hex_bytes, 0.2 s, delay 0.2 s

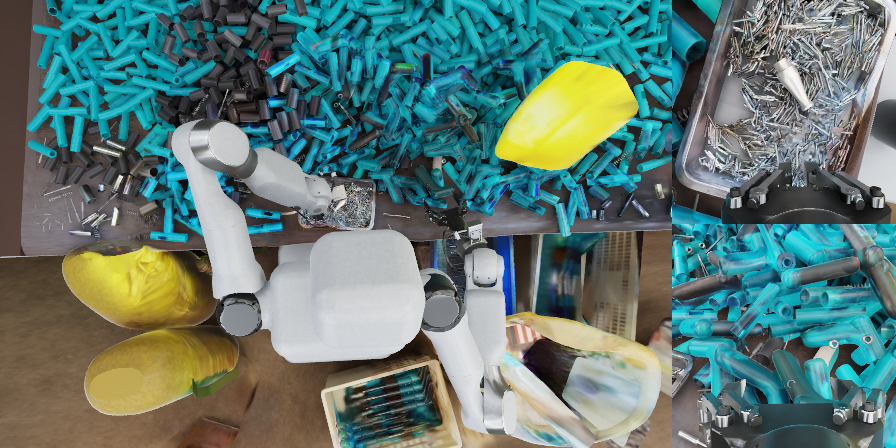R 328 1271 245, -25 61 76, 95 2 30, 88. L -54 1364 210, 0 100 0, 27 0 -96, 11. Camera 1407, 1 99 12, 100 -1 0

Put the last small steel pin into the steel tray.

8008008008008008000AC8007FC7EA800800800DEF
